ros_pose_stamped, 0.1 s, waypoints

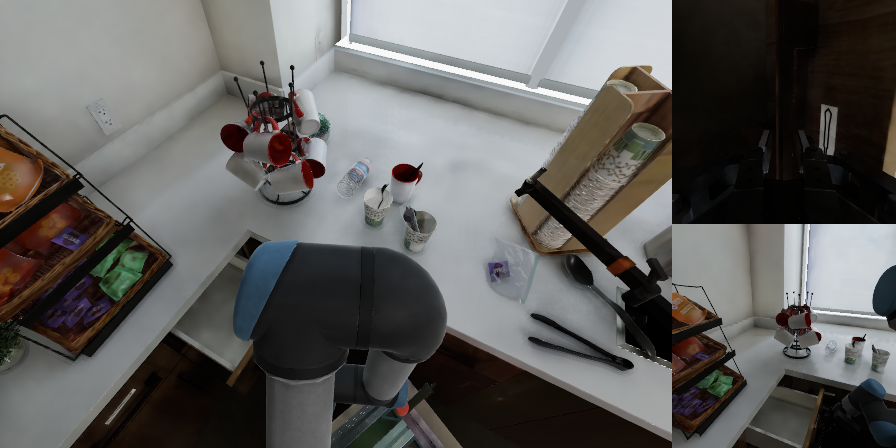R 466 -16 -104, 42 27 -86, 73 47 50, 23. Camera 147 4 817, 52 -30 -80, -49 -87 0
pose: {position: {x: 0.4664, y: -0.0160, z: -0.1043}, orientation: {x: 0.463, y: 0.847, z: 0.229, w: 0.124}}
gripper: {position: 0.0232}

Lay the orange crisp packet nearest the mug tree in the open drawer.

pose: {position: {x: 0.4620, y: -0.0189, z: -0.0949}, orientation: {x: 0.462, y: 0.848, z: 0.228, w: 0.126}}
gripper: {position: 0.0235}
